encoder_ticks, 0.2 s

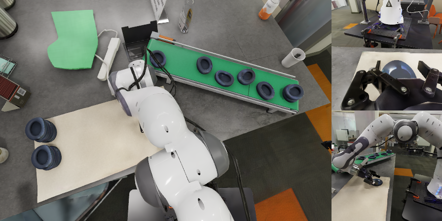R joints 26 61 -8 -68 4 63 -5, 425 154 39, -86 -32 -39, -35 94 -1, 88. Camera 291 202 818, 32 -9 -94, -1 -100 9
2340,2747,1954,1272,2099,2761,1994,88

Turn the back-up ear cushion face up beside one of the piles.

2336,2766,1955,1320,2105,2733,2000,88
